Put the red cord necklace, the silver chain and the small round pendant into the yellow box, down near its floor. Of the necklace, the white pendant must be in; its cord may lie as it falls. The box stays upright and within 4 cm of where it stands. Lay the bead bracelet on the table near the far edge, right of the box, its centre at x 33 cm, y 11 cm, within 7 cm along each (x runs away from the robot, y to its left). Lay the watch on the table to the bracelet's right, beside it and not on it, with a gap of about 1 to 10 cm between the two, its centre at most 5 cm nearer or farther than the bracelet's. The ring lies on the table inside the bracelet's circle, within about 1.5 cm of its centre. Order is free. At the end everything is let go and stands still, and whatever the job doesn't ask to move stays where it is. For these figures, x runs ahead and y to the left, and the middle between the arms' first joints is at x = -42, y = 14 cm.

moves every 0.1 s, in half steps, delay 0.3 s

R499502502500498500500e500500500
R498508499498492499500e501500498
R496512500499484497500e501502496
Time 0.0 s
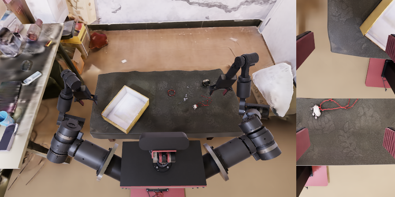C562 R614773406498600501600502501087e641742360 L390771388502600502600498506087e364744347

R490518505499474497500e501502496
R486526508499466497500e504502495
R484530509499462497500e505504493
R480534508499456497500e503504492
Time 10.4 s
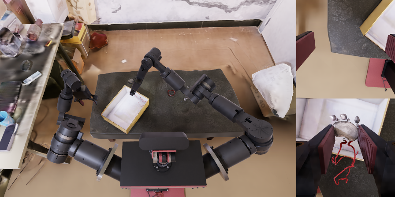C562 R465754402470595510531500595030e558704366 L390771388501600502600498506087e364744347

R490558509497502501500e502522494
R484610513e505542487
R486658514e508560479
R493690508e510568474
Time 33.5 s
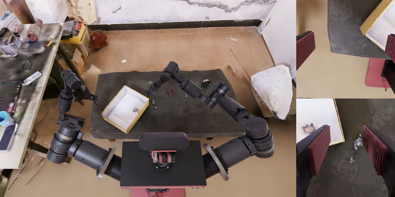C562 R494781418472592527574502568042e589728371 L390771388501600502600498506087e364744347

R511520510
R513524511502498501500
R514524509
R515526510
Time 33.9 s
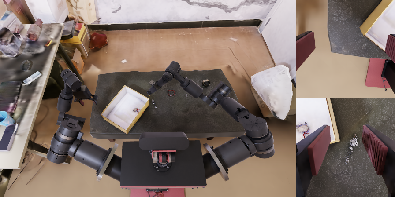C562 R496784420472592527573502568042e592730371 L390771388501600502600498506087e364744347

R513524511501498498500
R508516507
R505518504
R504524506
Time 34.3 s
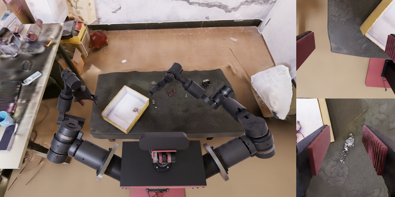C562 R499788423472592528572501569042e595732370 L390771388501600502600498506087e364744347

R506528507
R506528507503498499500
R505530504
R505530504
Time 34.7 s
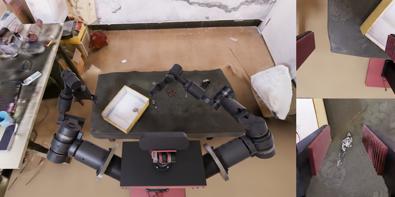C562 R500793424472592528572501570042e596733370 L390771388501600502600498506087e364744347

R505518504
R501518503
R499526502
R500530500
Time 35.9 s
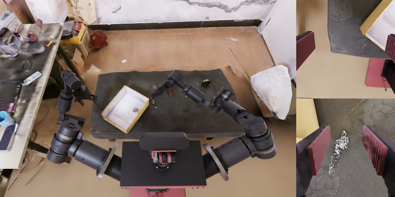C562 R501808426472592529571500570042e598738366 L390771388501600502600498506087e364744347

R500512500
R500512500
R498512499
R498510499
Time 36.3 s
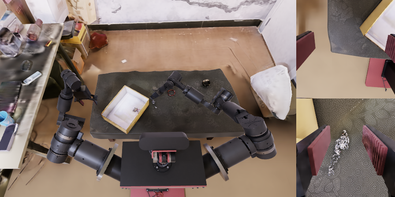C562 R501811426472592529571500570042e598739365 L390771388501600502600498506087e364744347

R498508499
R500508500
R500508500
R500506500
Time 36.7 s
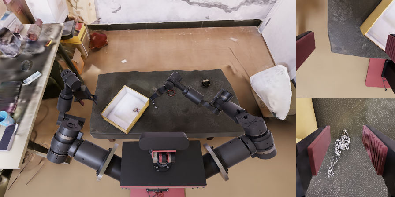C562 R500813426472592529571500570042e597739365 L390771388501600502600498506087e364744347

R500506500
R498506499
R498506499
R500504500
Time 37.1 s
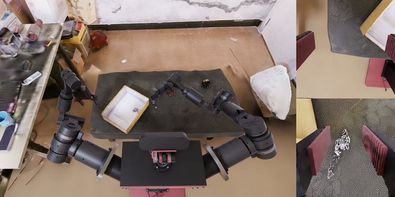C562 R500814426472592529571500570042e597740365 L390771388501600502600498506087e364744347

R500504500
R498506499
R500506500
R500506500
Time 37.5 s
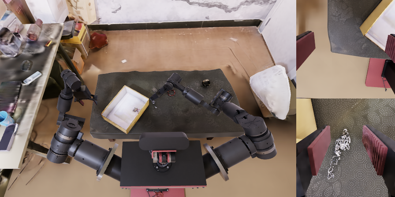C562 R500815426472592529571500570042e597740364 L390771388501600502600498506087e364744347

R500506500
R500506500
hold
hold
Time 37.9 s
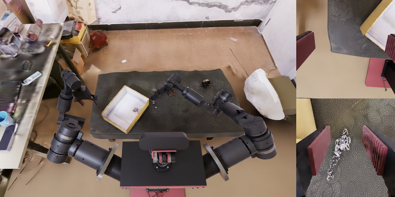C562 R500816426472592529571500570042e597740364 L390771388501600502600498506087e364744347

hold
hold
hold
hold
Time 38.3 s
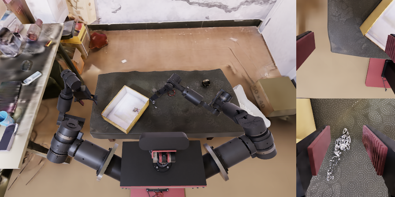C562 R500817426472592529571500570042e597740364 L390771388501600502600498506087e364744347

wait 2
R499510497498500499495
R500518496498500499495
R500522494
R500522494499502497500
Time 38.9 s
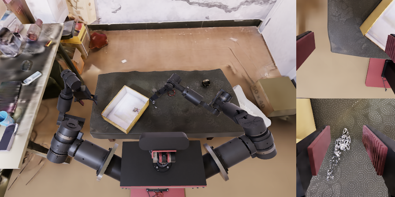C562 R500817426472592529571500570042e597740364 L390771388501600502600498506087e364744347

R502524494
R500522494498502499500
R501514496
R501512496
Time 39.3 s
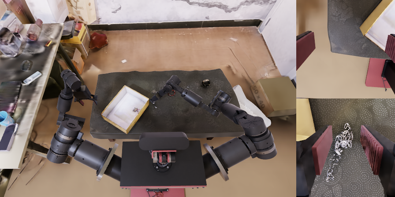C562 R500822425474592528572499570037e596741363 L390771388501600502600498506087e364744347

R501516496499500497500
R501514496
R499512497
R498512499
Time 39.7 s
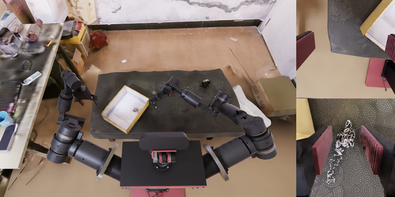C562 R500825424474593527572500569037e595742362 L390771388501600502600498506087e364744347

R500508500
R500506500
R500506500
R500502500
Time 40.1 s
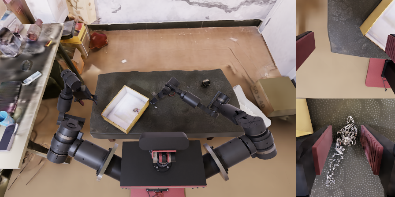C562 R500828423475593527572499569037e594742361 L390771388501600502600498506087e364744347

hold
R500500500500502500481
R500500500500502500481
R503504497498500499488
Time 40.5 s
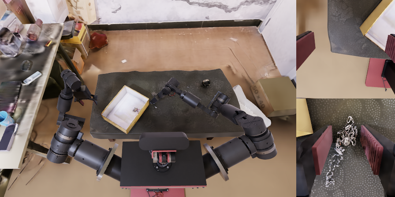C562 R500828424475593527572499570037e594742361 L390771388501600502600498506087e364744347

R502500501500500500494
R502502501500502500494
R501502498500500500494
R503490499500500500504
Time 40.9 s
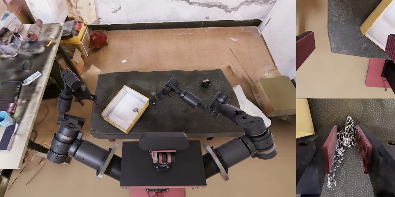C562 R500828423475593527572500569024e594742361 L390771388501600502600498506087e364744347

R502478501
R502474501
R500474500
R500484500
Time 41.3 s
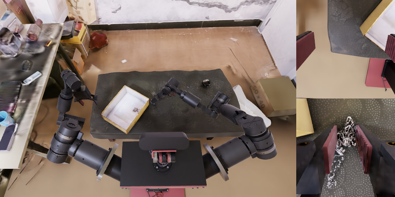C562 R500827423475593527572499569024e594742361 L390771388501600502600498506087e364744347

R499494502
hold
hold
hold
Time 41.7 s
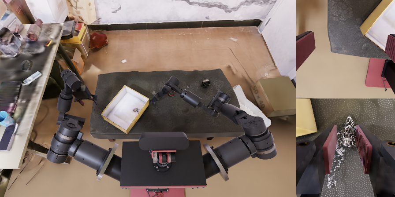C562 R501824423475593527572499569024e595741362 L390771388501600502600498506087e364744347

hold
R500488500
R500476500
R499470502501498503500
R499470502
R502472501
R502474501
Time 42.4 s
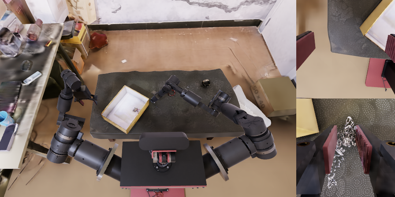C562 R501820423475593527572499569024e595741363 L390771388501600502600498506087e364744347

R499474502
R498472499502498501500
R498470499
R498470499
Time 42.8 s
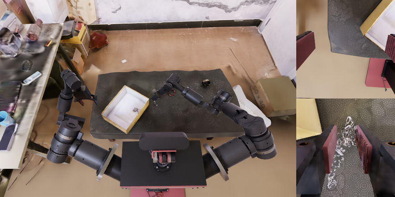C562 R501815423474593527572500570024e596740364 L390771388501600502600498506087e364744347

R498472499
R496472499501500503500
R496470499
R498474499
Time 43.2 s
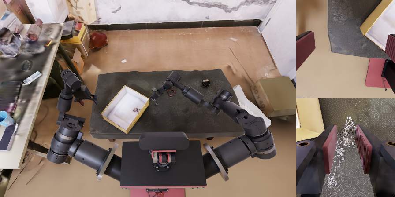C562 R500809422474593527571499570024e597738366 L390771388501600502600498506087e364744347

R494474500502498501500
R492472497
R491472497
R491472497
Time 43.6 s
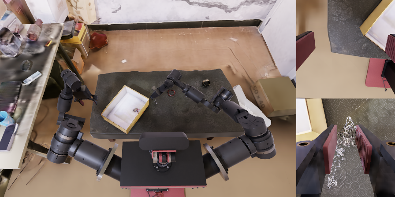C562 R500803422473592528571500571024e597737367 L390771388501600502600498506087e364744347

R491472495501498503500
R491472495
R493476495
R489476496
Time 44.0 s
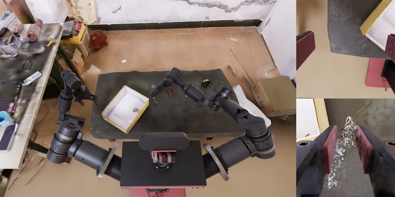C562 R498798421472592528570500571024e596735368 L390771388501600502600498506087e364744347

R483478494502500501500
R480478490
R483478489
R482478491502498501500
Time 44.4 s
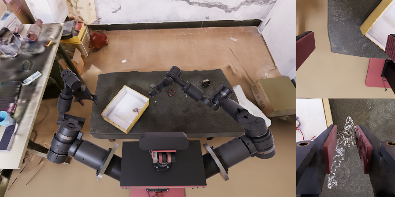C562 R496793420471592528570500571024e594734369 L390771388501600502600498506087e364744347

R480480490
R484482492
R480486490501498503500
R476488489
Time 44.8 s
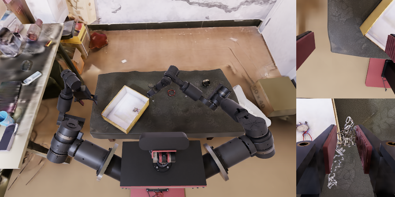C562 R493788418471591529570500572024e591732369 L390771388501600502600498506087e364744347

R477490487
R477490487
R476490489
R474490488502498501500
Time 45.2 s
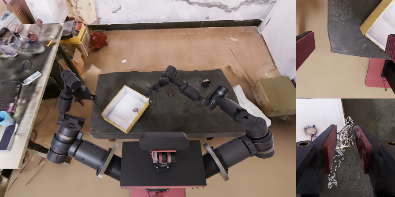C562 R488785416469590529569500572024e588731369 L390771388501600502600498506087e364744347

R477492487e481504489
R477496487e481504489
R475500487
R475502487501500503500
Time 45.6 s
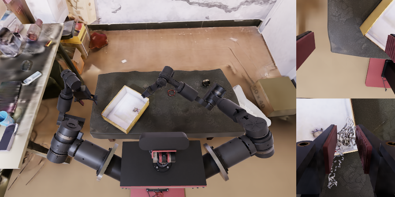C562 R483783414469590530568500573024e584730368 L390771388501600502600498506087e364744347

R473500488
R473500488
R473502486502498501500
R477500487
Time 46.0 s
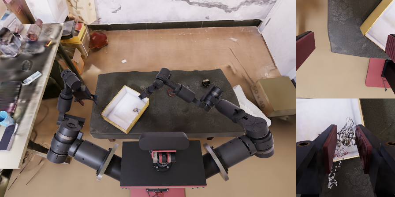C562 R478783411468590530569500573024e580730366 L390771388501600502600498506087e364744347

R479506488
R476510489
R474512488
R475510487e491488501
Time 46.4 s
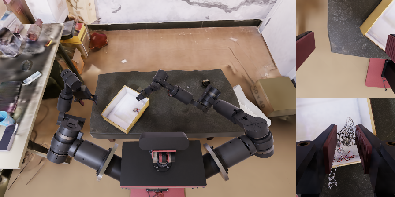C562 R473783409467589531568500573024e577729364 L390771388501600502600498506087e364744347

R477510487502498501500e492488504
R476510489
R480510490
R481514489
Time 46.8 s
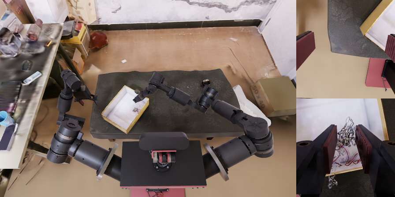C562 R468785406467589531568500573024e573728363 L390771388501600502600498506087e364744347

R483520489
R483522489e495492502
R484522492e496488505
R484520492
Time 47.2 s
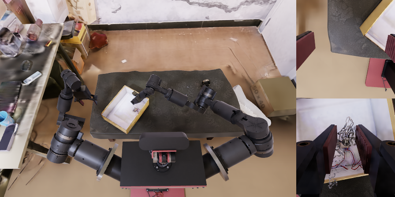C562 R464788404466589531567499574024e571728362 L390771388501600502600498506087e364744347

R484522492
R485518490
R490522492
R491526495e499496502
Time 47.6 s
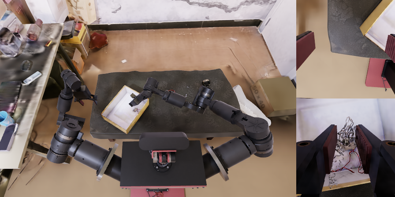C562 R460792402467589531567500574024e569726361 L390771388501600502600498506087e364744347

R493528495e500492504
R493528495
R493526495
R494528493
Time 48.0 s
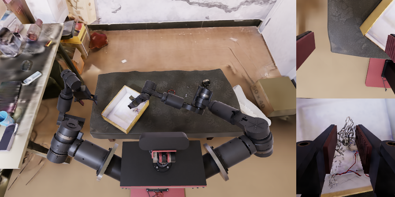C562 R458797400466589531567500574024e567726360 L390771388501600502600498506087e364744347

R495526496
R497526497
R497528497e500496504
R499530497e502494505
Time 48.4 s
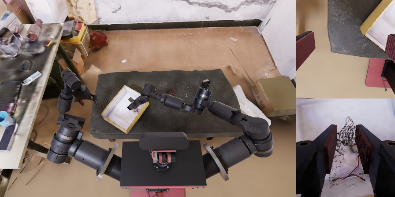C562 R456802400466589531567499574024e567727359 L390771388501600502600498506087e364744347

R500528500
R499528497
R500528496
R501526498
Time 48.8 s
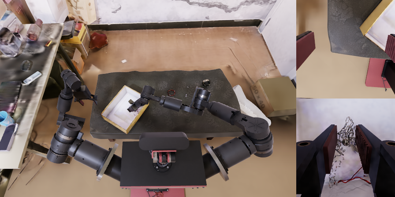C562 R456808399466589531567500574024e566727359 L390771388501600502600498506087e364744347

R501516498
R501514498
R500516500e502492507
R500518500e502492507
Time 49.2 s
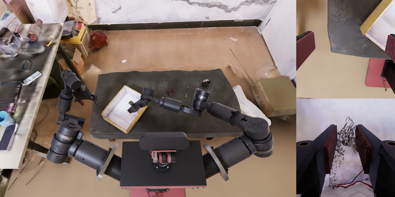C562 R456813399466589531567500574024e566728358 L390771388501600502600498506087e364744347

R502516501
R503514499
R500512500
R500512500
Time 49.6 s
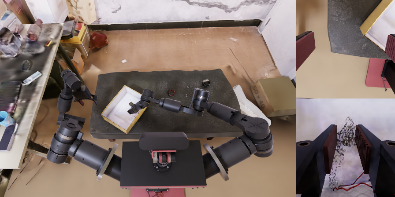C562 R456817398466589531567500574024e566727358 L390771388501600502600498506087e364744347

R501512498
R500510500
R500508500e500492506
R500508500e502492507
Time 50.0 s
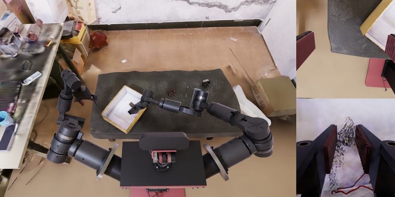C562 R456819399466589531567500574024e565727357 L390771388501600502600498506087e364744347

R501506503
R502506501
R500506500
R500506500
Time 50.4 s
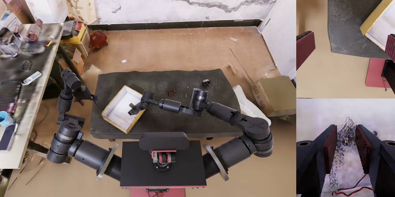C562 R456821398466589531567500574024e565727357 L390771388501600502600498506087e364744347

R500506500
R501504498
R501504498
R500506500
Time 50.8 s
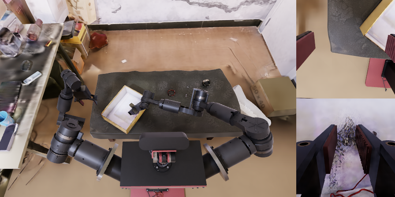C562 R456822399466589531567500574024e565727357 L390771388501600502600498506087e364744347

R500506500e500492506
R502506501e502492507
R501504503
R500504500
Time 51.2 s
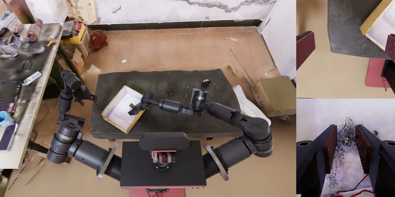C562 R456823398466589531567500574024e565727357 L390771388501600502600498506087e364744347

hold
hold
hold
hold
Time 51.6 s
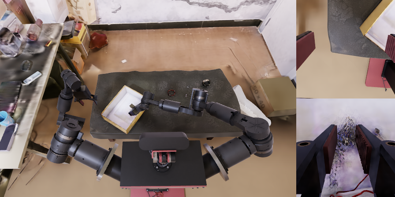C562 R456824398467589531567500574024e565726357 L390771388501600502600498506087e364744347

hold
R500502500500500500523
R500502500500500500523
R500500500500500500518
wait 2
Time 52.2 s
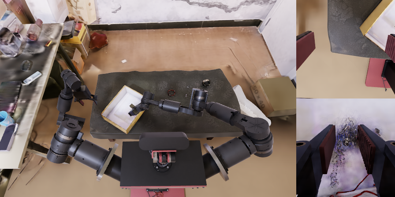C562 R456824398467589531567500574036e565726357 L390771388501600502600498506087e364744347

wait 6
R497478503e502494507
R488418508497502501500e501476520
R484348509e502454535
R488298508e501438543
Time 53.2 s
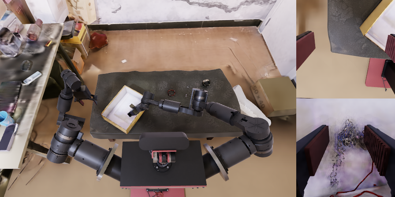C562 R456824398467589531567499574045e565725358 L390771388501600502600498506087e364744347

R497286501e502432541
R508312496501498503500e503440533
R510376495e504460523
R504448500e503482510
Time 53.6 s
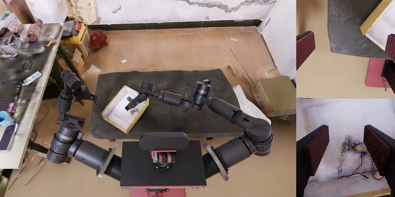C562 R455792399467590530568500573045e565717364 L390771388501600502600498506087e364744347

R502490501
hold
hold
hold
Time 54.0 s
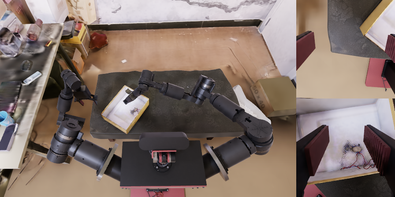C562 R456770398465589530567501574045e565709368 L390771388501600502600498506087e364744347

R521514518496506499500e511506506
R578550565486526497500e542522520
R659596619472552494500e583540535
R737634650461572490500e621554541
R660588591475546493500e581534524
R692594582475552493500e598536517
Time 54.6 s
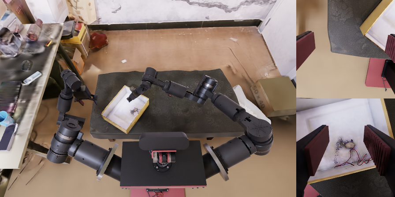C562 R467777407470591528576505564045e571712370 L390771388501600502600498506087e364744347

R785624595467578492500e643546517
R712588566480552490500e602532508
R705572540482548491500e594522501
R753576536478564490500e617520496
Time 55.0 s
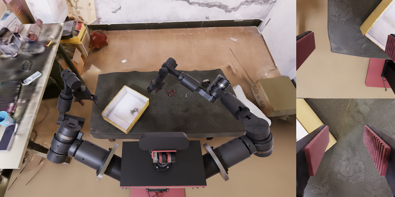C562 R510799429485598516597511522045e591720376 L390771388501600502600498506087e364744347

R762570529480560486500e614514491
R662538511488536491500e571506492
R563514504497514497500e532502495
R513504500
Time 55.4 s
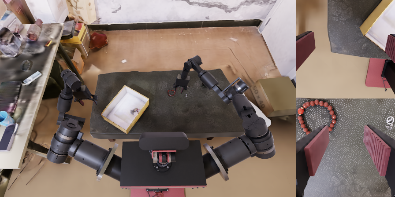C562 R561817439498600504598503478045e614726376 L390771388501600502600498506087e364744347

hold
hold
hold
R497508497500500500480
